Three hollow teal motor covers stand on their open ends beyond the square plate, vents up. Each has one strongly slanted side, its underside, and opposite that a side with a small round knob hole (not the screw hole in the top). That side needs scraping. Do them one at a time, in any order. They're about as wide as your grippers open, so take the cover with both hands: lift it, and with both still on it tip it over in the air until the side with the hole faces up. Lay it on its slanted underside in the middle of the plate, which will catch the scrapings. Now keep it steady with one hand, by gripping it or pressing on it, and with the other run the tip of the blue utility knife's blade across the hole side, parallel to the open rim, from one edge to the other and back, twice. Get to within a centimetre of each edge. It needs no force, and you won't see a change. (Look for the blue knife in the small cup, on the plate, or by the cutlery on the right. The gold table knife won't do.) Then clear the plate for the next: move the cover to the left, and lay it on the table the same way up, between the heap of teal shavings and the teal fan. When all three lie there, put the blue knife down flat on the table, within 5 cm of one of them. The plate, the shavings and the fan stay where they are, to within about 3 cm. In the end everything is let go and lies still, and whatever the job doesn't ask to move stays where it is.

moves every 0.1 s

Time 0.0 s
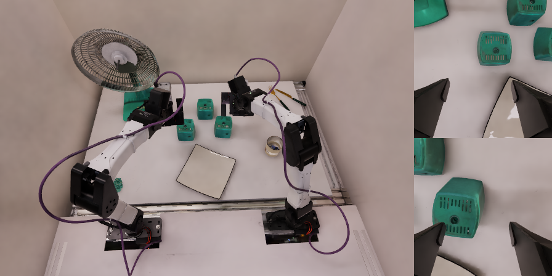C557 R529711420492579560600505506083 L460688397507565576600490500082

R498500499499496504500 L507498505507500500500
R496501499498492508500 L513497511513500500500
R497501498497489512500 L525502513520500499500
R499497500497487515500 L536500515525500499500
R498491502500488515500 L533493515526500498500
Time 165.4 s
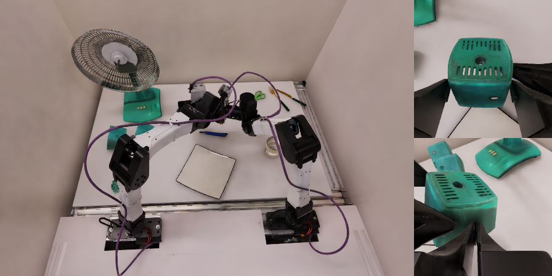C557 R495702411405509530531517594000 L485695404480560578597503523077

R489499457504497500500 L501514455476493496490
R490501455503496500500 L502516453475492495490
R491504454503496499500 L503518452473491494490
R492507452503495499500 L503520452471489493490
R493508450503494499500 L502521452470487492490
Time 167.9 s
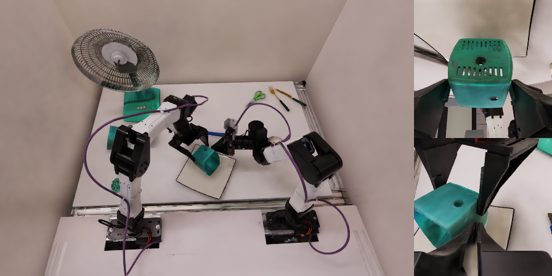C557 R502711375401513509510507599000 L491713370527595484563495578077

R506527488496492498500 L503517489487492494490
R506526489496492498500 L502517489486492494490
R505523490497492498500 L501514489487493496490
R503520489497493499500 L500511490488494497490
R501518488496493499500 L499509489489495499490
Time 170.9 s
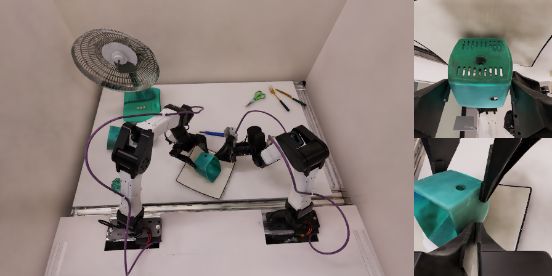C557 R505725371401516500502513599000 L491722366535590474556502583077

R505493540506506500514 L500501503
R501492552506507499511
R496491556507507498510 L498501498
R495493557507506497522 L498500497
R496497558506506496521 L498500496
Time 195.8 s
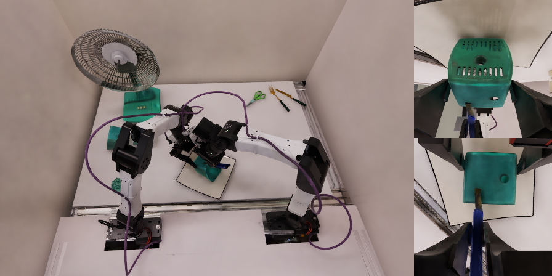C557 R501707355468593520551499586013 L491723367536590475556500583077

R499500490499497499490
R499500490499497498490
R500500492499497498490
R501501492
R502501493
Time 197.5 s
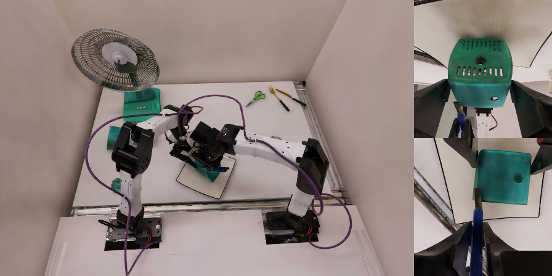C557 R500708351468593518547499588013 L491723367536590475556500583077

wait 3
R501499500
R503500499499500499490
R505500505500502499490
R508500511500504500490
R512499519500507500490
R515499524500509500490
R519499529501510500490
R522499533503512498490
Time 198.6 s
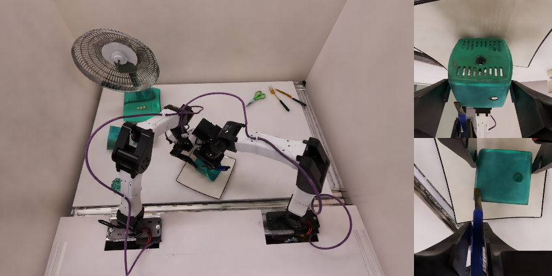C557 R501708353466593515550504587013 L492723368536590476556500583077

R522499533504511497490
R519499526503509497490 L498500498
R515499518502507498490 L498500498
R514499516502506498490 L499500498
R514499516502506498490 L499500498
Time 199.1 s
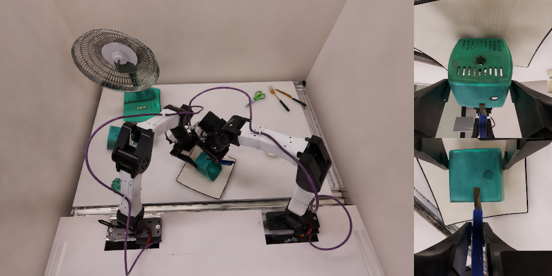C557 R505708360469593519557502582013 L492723368536590476556499583077

R512499514502505498490 L499500498
R512499513502505498490 L498500498
R512499512502505498490 L499500498
R510499512502504498490 L499500498
R508499512502504499490 L499500498
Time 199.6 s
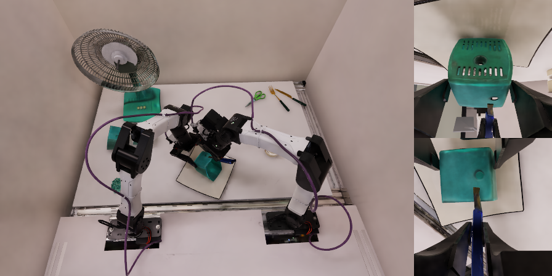C557 R507708361470593520559502581013 L492723368536590476556499583077

R507499510502503499490 L498500499
R506498509502503499490 L499500499
R506498508502503499490
R505498508502503499490
R505498508502503499490
R505498508502503499490
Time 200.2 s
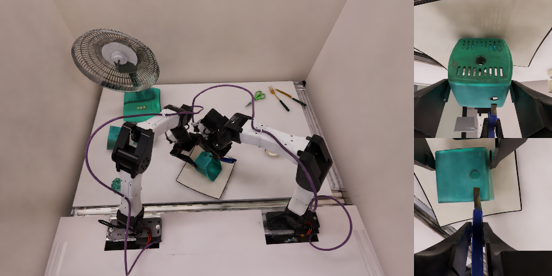C557 R508708363471593521560501580013 L492723368536590476556499583077

R504498506
R502498504
R499498501
R498498500
R498498500
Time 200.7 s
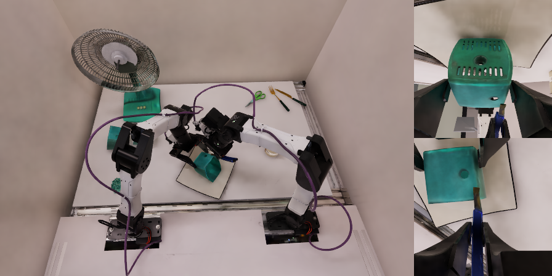C557 R509708364472593523562499579013 L491723367535590475556501583077

R497498500
R497498500 L501500502
R497498500 L501500502
R497498500 L501500502
R498498500 L502500502
R498498500 L501500501
R498498500 L501500501
R498498500 L501500501
R498498500 L501500501
R498499500 L501500501
R498498500 L501500502
R498499500 L501500501
R498499501
R498499501
R501499499
R502500498499500499490
R498500493499498499490
R494500488500496499490
R490500483500493499490
R486500477500491500490
R485500475499491500490
R487500477500492500490
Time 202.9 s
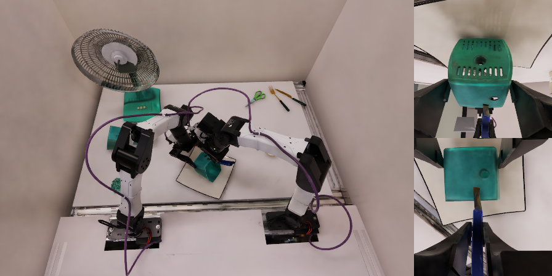C557 R505708358471593521556499583013 L491723367535590475557501583077

R491501482500493499490
R493501484500494499490
R495501486499495499490
R496501487499496499490
R497501487499496499490
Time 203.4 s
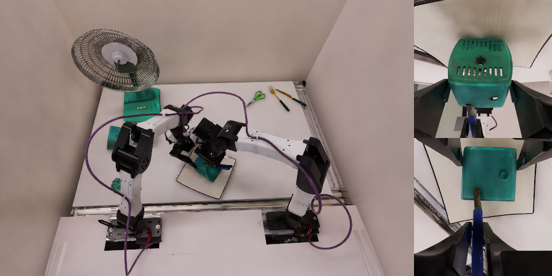C557 R502708354469593519551499586013 L491723367535590475556501583077

R498501489499496499490
R498501489499496499490
R499501489499496499490
R499501491500497499490
R498501493
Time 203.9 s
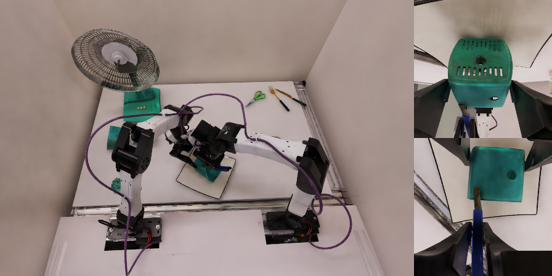C557 R501708352469593518549499587013 L491723367535590475556501583077

R499501494
R500501495
R500501496
R500501496
R500501495
R500501496
R501501497
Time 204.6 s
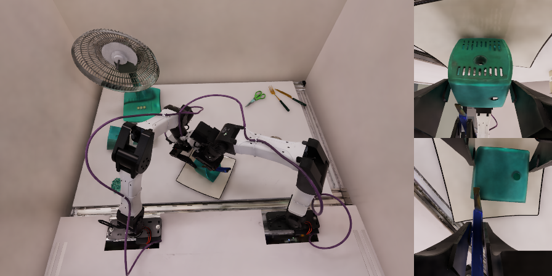C557 R500708351469593518547499588013 L491723367536590475556501583077

R502501499
R502501500
R502501499
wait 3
R503501499
R504501498499500498490
R507501504499502499490
R510501510499504499490
R512501518499507500490
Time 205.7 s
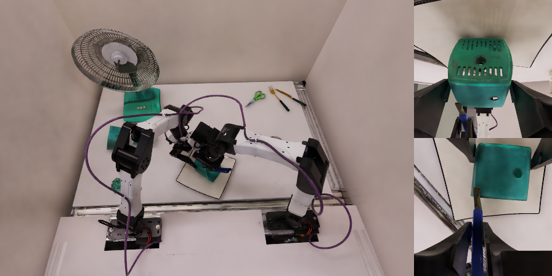C557 R501708351470594517548500588013 L491723367536590475556501583077

R515500523500508500490
R518500527500510500490
R517501524501509499490
R514501519501507499490
R513501515501506499490
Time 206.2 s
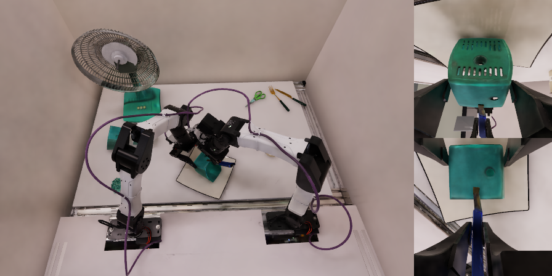C557 R506708358471594519556501583013 L491723367536590475556501583077

R512501513500505499490
R512501513500505499490
R512501512500505498490
R510501509500504499490
R510501508500504498490
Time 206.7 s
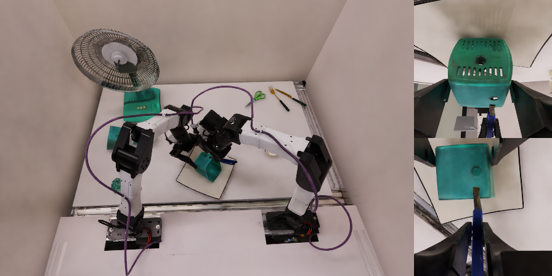C557 R508708361472594520559501581013 L491723367536590475556501583077

R510501509500504498490
R508500508501503499490
R507500508501503499490
R506500507
R505500506
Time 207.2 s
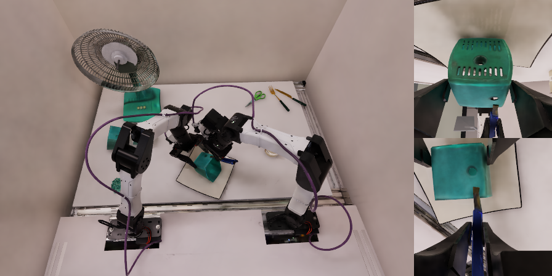C557 R509708362472594520560501580013 L491723367536590475556501583077

R505500506
R505500506
R504500506
R503500504
R501500502
hold
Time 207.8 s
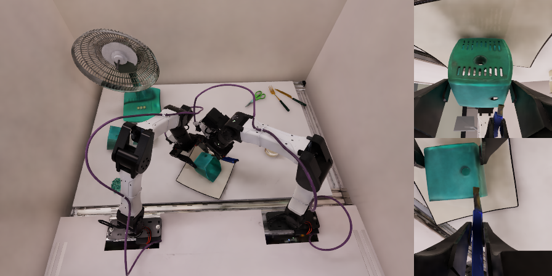C557 R510708363473594521561500579013 L491723367536590475556501583077

hold
hold
R503490497 L500497501
R506481494499499499490 L500495501
R509471491500494502490 L500484500500499500490
R511462488501490506490 L500474500499499501490
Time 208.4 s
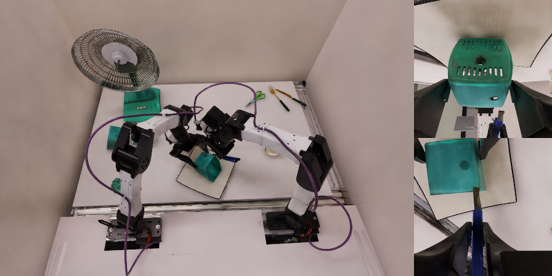C557 R511704362474594521561499580013 L491723367536590475556501583077

R510467486502484511490 L493465501499492500490
R506473484502480514490 L486457502499484499490
R497487484501478513490 L472460501499479498490
R490502484500478511490 L460464499499477498490
R484510487499480510490 L460473497497480499490
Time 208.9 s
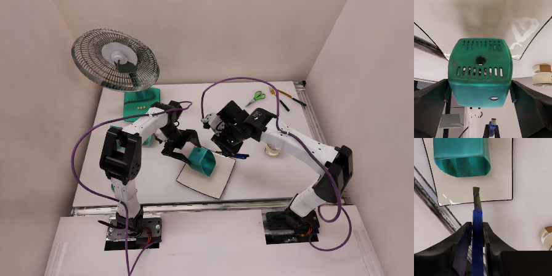C557 R515694359459589519546502589013 L482714368539590482541500591077

R479513490499481510490 L461479496496482499490
R476510491500482511490 L462483495496485498490
R473507492501482513490 L458483493496485498490
R476505493501485511490 L469483494497489498490
R474507493501485511490 L469481494498490498490
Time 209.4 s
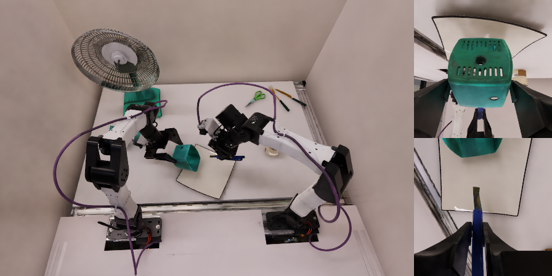C557 R510698357450585513532505595013 L467711368541590489521503598077

R471507492501484512490 L468482493499491498490
R467512490500482512490 L460483492498490498490
R472511490499485510490 L468484493499492498490
R470513489499484510490 L469485493499493498490
R467518489499483509490 L469487493499494498490
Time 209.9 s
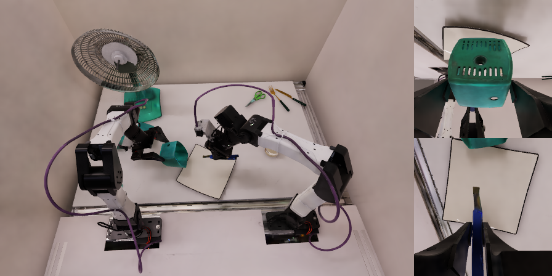C557 R503698357440580509520504598013 L453708368543590494508503600077

R464523488499481509490 L460487493499491498490
R469522488498483508490 L468488494499493499490
R470521488498483509490 L469488494500493499490
R470519488499483510490 L469490495500493499490
R467520487499481511490 L460490497501491500490
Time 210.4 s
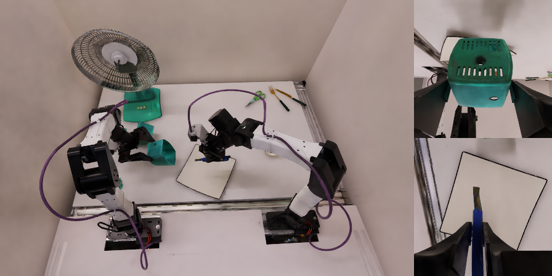C557 R496702357434575501506504600013 L439708369544590499495503600077

R472519487499483508490 L467490498501492500490
R473520486498483508490 L468494499501492500490
R475520486498483509490 L468497502501492500490
R474521486498481510490 L461500504501489501490
R478520486498484508490 L465500505501491501490
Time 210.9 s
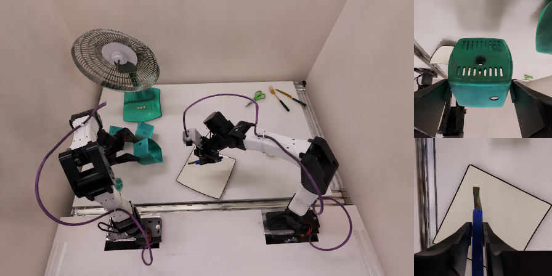C557 R489707356430571493492503600013 L425708369543590507479502598077

R479521486498483508490 L467508507501490501490
R481520485498483509490 L468513510502489501490
R482521484498482510490 L464516511503487501490
R485520485497484508490 L470515508502488501490
R487520486497484508490 L479517506501488500490
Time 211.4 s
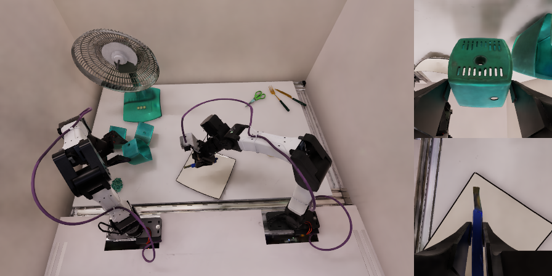C557 R485712355427567484480501598013 L413714370540591515466499594077

R489518488497484509490 L486517505500489500490
R491518488497485509490 L489517504500488500490
R492518488497486508490 L489514504500489500490
R494517489497488507490 L490511505501490500490
R495515490497489506490 L490507505501492500490
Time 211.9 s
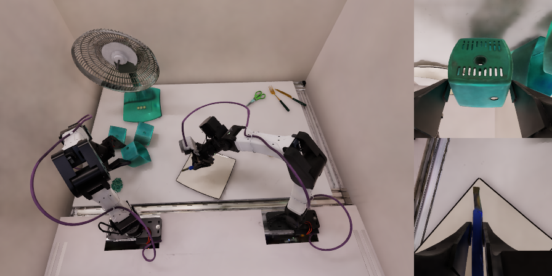C557 R483715354426563477470499595013 L411721370537591518457500590077

R496513489496491505490 L493506505501494500490
R497511489496492504490 L495505504501495499490
R497511489495494504490 L497506502500497499490
R497510490495494503490 L497507501499497498490
R498511490495494503490 L497504502499497498490
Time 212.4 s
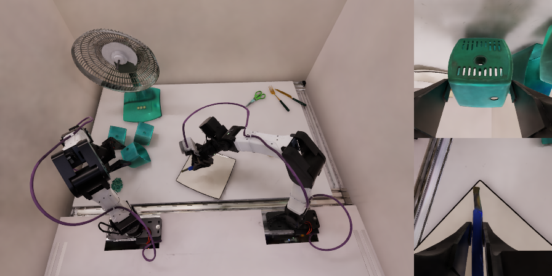C557 R482716353426562474466498594013 L410723371536591520455498589077

R499510491496495502490 L497502502499498498490
R499506492497497502490 L498501501499498498490
R499500495498498502490 L498500501
R498496498 L498499501
R498496499 L498499500499498498490
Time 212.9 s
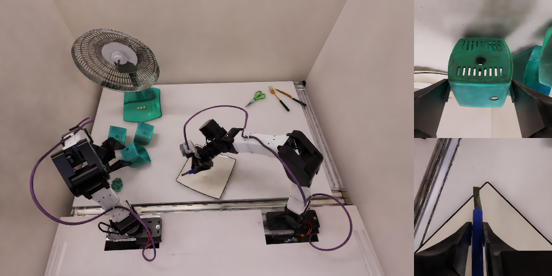C557 R482718351426559469462501593013 L410724371536591520454499589077

R499498500 L498499501
L499498501
L500497501
L500496502
L500496502
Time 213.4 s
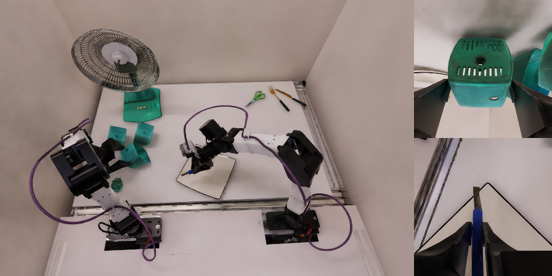C557 R482718351425559469462501593013 L409725370537591519453500588077

L500497502
L500497502
L500498502
L500498501
hold
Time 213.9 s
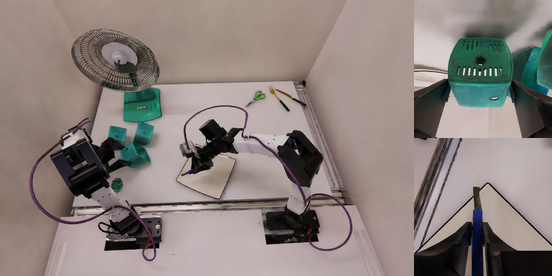C557 R482718351425559469462501593013 L409724371537591520453500588077

hold
hold
hold
R500499502
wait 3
L500500500500500500514
L500500500500500500505
L500500500500500500505
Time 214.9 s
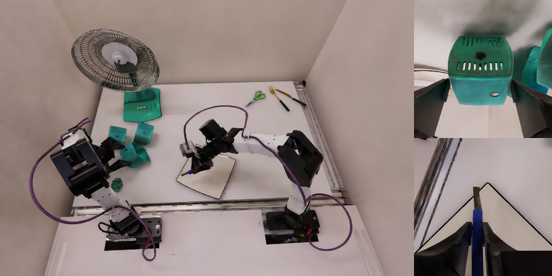C557 R482718351425559469462501593013 L409724371538590520453500588081

hold
hold
hold
R490500504 L495489497
R479501508 L491478495
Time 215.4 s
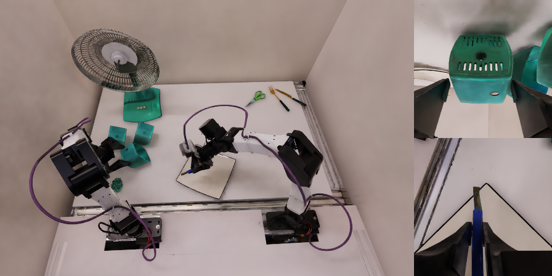C557 R481717352425559470463500593013 L409723371538590520452501588081

R466503512 L487465493497499506500
R460508513 L488458491495499511500
R465511507498500498490 L493462489493500513500
R465512505497500498490 L491468485491499516500
R464512506497500498490 L488476483488497517500
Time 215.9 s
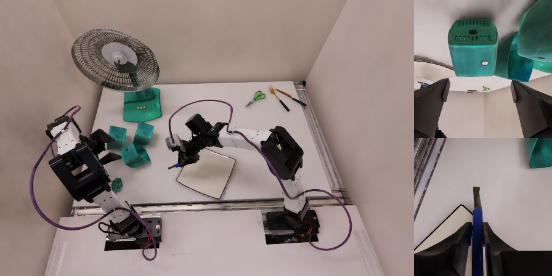C557 R467718359424558471463498593013 L403709370528594519450497586081

R466511507498501498490 L488485484488497515500
R464515507498500498490 L491491487490498512500
R465519505497500497490 L495495490493499509500
R468517504497500497490 L498498492496500506500
R467522505497501497490 L499497495498500505500
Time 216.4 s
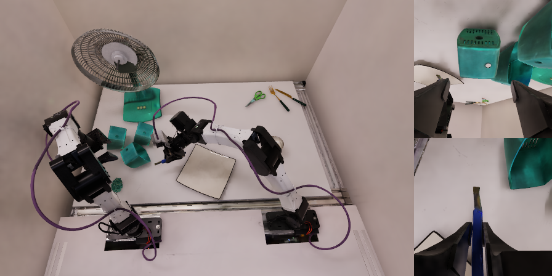C557 R452721365424558471463498593013 L400707368520597511448501585081

R469525504497501497490 L499497497499500505500
R470523503498500497490 L499497497499500505500
R474526501498500497490 L499497498499501504500
R480526499497500497490 L500498498500501503500
R484524498497500498490
